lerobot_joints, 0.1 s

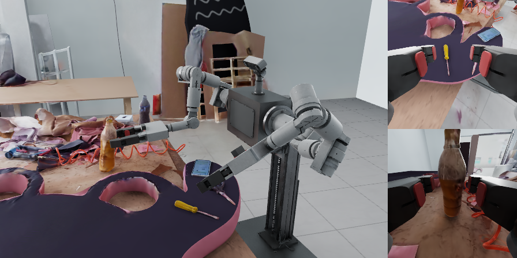R joints 21 106 102 99 25 -76 -9, 802 -223 173, 99 -9 -9, -9 -100 -2, 106. L joints -45 28 14 -47 -136 107 57, 552 474 237, 32 -66 -68, -90 -44 0, 106. Torso joints 574. Base. Head 0 35. Camera 1033 1461 831, -36 -87 -34, -93 38 0
{"right_j1.pos": 21.3, "right_j2.pos": 105.8, "right_j3.pos": 101.9, "right_j4.pos": 99.0, "right_j5.pos": 24.7, "right_j6.pos": -76.4, "right_j7.pos": -8.9, "right_grip.pos": 100, "left_j1.pos": -45.3, "left_j2.pos": 28.2, "left_j3.pos": 13.6, "left_j4.pos": -46.8, "left_j5.pos": -135.6, "left_j6.pos": 107.3, "left_j7.pos": 57.0, "left_grip.pos": 100, "t1.pos": 574.5, "forward.pos": 0.0, "left.pos": 0.0, "turn_left.pos": 0.0, "pan.pos": 0.0, "tilt.pos": 35.5}

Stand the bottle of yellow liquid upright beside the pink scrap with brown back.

{"right_j1.pos": 19.6, "right_j2.pos": 103.0, "right_j3.pos": 103.8, "right_j4.pos": 98.2, "right_j5.pos": 23.0, "right_j6.pos": -77.8, "right_j7.pos": -11.2, "right_grip.pos": 100, "left_j1.pos": -45.3, "left_j2.pos": 28.2, "left_j3.pos": 13.6, "left_j4.pos": -46.8, "left_j5.pos": -135.6, "left_j6.pos": 107.3, "left_j7.pos": 57.0, "left_grip.pos": 100, "t1.pos": 574.5, "forward.pos": 0.0, "left.pos": 0.0, "turn_left.pos": 0.0, "pan.pos": 0.0, "tilt.pos": 35.4}
